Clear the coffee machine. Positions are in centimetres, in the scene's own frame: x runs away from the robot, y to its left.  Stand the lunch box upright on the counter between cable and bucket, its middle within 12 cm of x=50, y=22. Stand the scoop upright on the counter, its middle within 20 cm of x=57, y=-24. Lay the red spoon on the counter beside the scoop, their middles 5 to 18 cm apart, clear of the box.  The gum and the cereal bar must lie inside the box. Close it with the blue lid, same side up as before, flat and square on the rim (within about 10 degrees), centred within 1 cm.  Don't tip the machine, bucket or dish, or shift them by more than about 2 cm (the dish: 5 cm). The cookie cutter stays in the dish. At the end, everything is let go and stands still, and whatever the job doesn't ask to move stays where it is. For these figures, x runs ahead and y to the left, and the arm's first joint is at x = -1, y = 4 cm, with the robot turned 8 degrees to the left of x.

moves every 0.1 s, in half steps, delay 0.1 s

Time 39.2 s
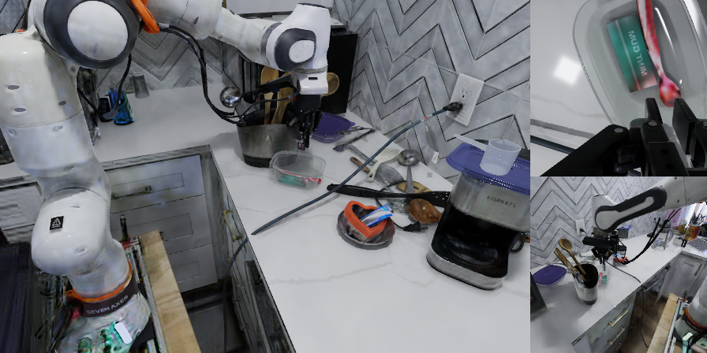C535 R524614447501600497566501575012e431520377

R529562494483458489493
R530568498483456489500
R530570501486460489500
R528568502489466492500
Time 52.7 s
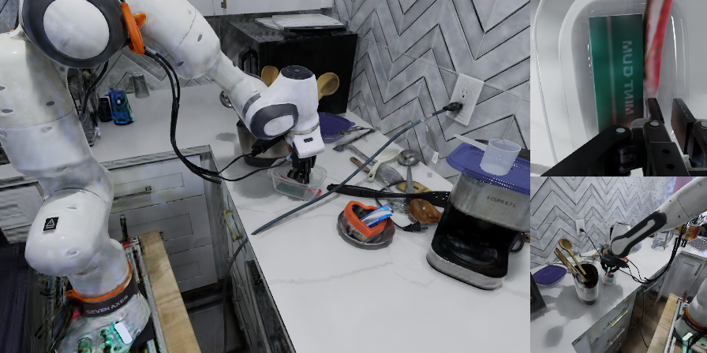C535 R526639439514597520554476581014e428519375

R493494495
R495494496
R498496496
hold
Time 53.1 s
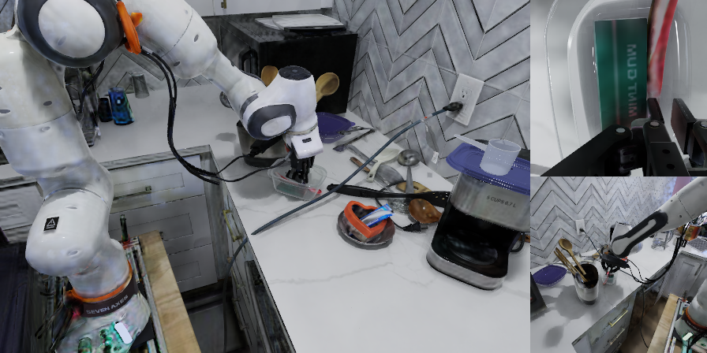C535 R525639439514597520553475581014e427519374

hold
hold
hold
R502492499498500501485
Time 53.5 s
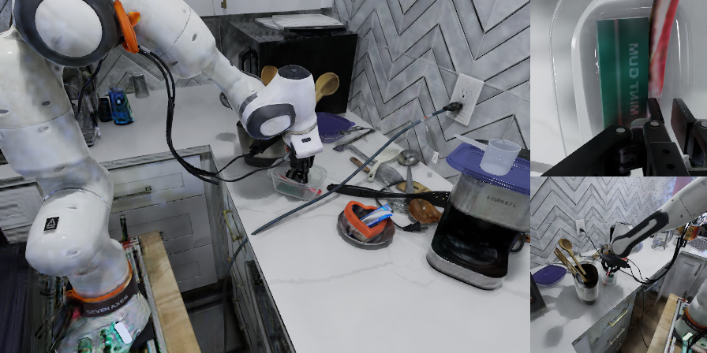C535 R525638439514597520553475581014e426519374

R503482496496500500485
R505482488485500501488
R508486480476498501500
R513492473467500501500
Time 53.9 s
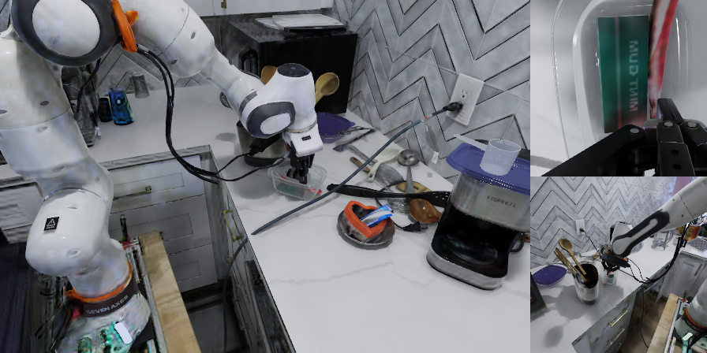C535 R525637438515598517551478583000e426518374

R515496472463502503500
R516498478471504504500
R517500485475504504500
R519504488475504504500
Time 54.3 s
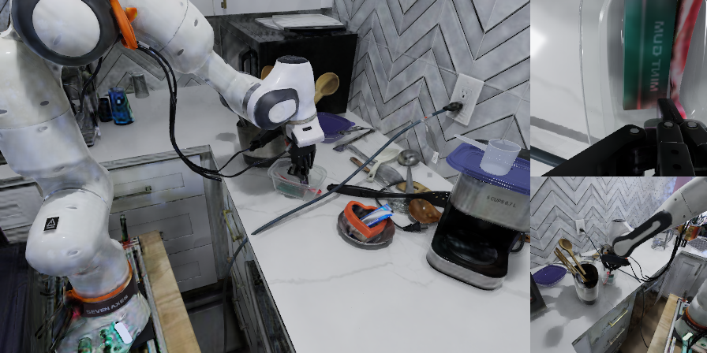C535 R525636434515599504550489586000e426519374

R519506488472504503500
R517506494479504502500
R520504494479504502500
R520504490476504501500
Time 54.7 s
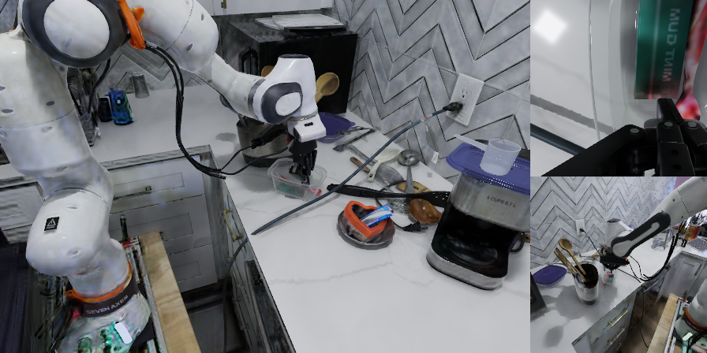C535 R526636431514599494550498587000e428519375

R519502493480504501500
R517502498487506500500
R514502502491506500500
R513502500493506499500
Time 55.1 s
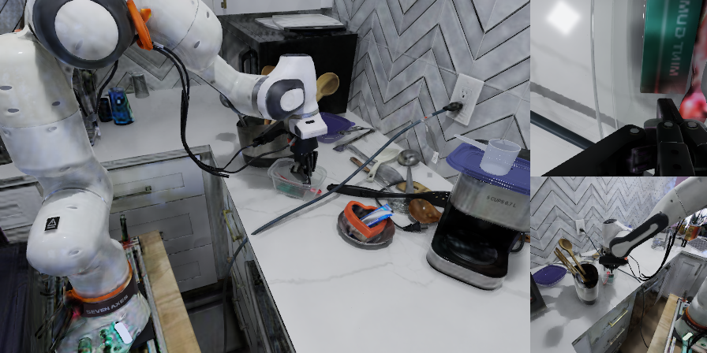C535 R527637430514598488550503587000e430520376

R512502501493504499500
R512502501494504501500
R511502503496504500500
R510502502
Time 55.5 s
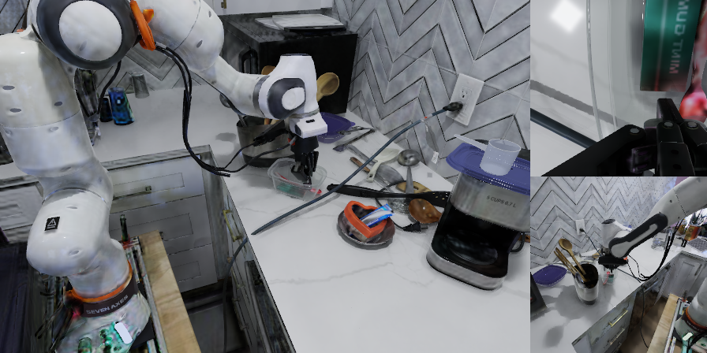C535 R527637430514598486551505586000e431520376

R509502500
R505500497
R501500497
hold
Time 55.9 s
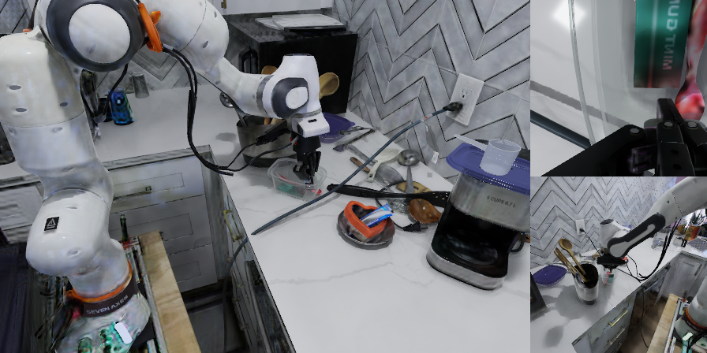C535 R529637430514598485552506585000e433521376

R496498497
R496498497
R496498497
R496498497
R496498497
R496498497
R496498497
R496498497
R496498497
R496498497
R496500497
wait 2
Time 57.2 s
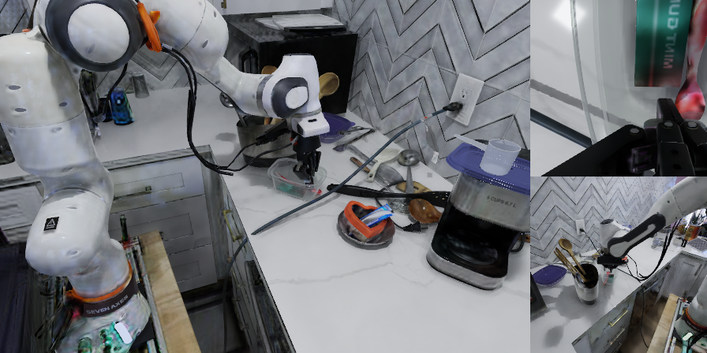C535 R529637430514598485552506585000e433520376

hold
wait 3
R503504501504500498500
R504510500507500496500
R506514499507500496500
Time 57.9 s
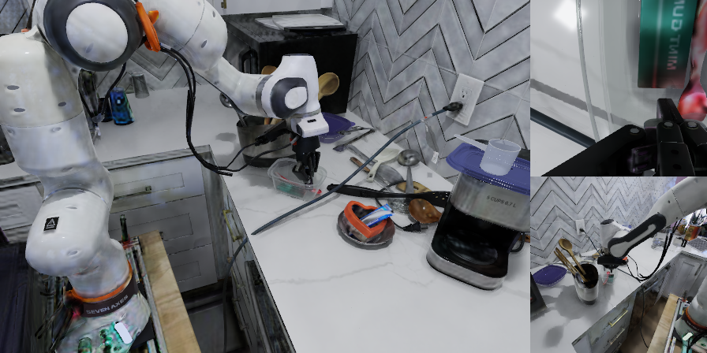C535 R528637430514598485552506585000e432520376

R508516498507500496500
R506516499
R505516502
R505516504
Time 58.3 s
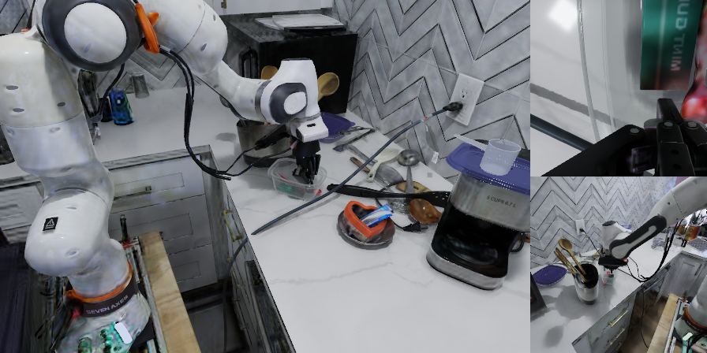C535 R529639429515598487552504585000e432520376

R505518504
R507514505
R507512505
R509510509
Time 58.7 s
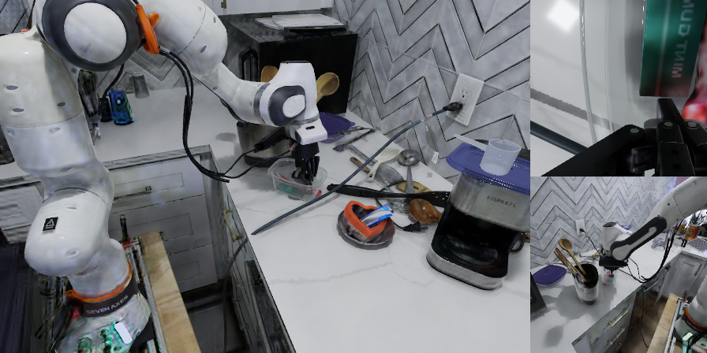C535 R528640429515598487552503585000e432520376

R511510512
R513510516502500499514
R514510518502500499510
R515510521502500499517
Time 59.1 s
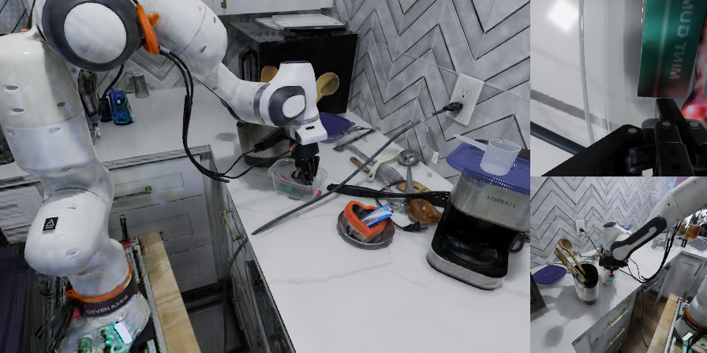C535 R528640429515598487552503585007e432520376

R516510523502500499508
R516508523502500499508
R517508520
R516508519
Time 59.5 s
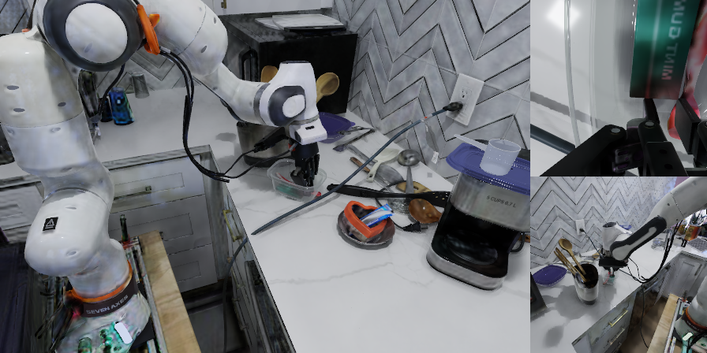C535 R528640430515598487552503586020e433520376

R516508519
R516508519
R513508516
R511508512
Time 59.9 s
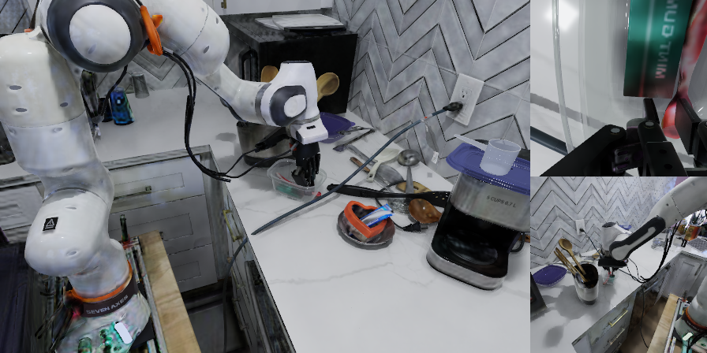C535 R529641431515598488551503586020e434521376

R505506506
R504502503
hold
hold
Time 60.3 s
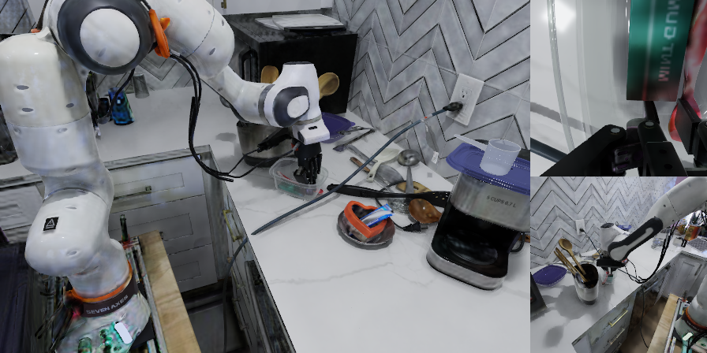C535 R530642432515598488552502586020e436521377

R498500496
R498500496
R498500496
R498500496
R498500496
R498500496
R498500496
R498500496
R498500496
R496500497
R496500497
R496500497
R496500497
R496498497
R496498497
R496498497
R496498497500500500480
R499500498500500500480
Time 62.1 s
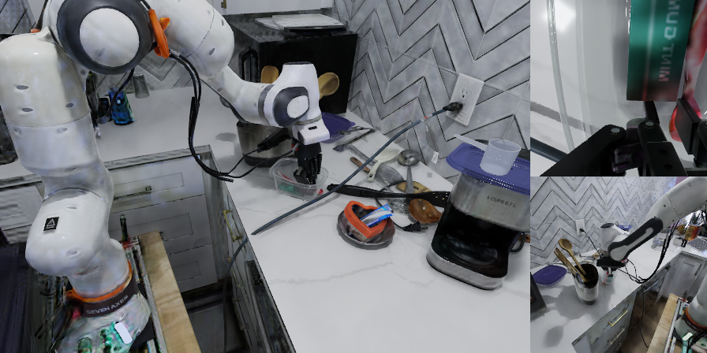C535 R530642432515598488552502585018e436521377

R500498500500500500483
R503496501502500499493
R504494503
R500500500
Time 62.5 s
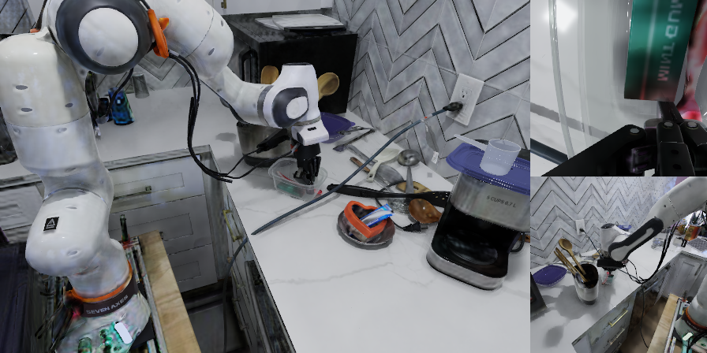C535 R530642432515598488552503585000e435521377

R500500500
hold
hold
hold
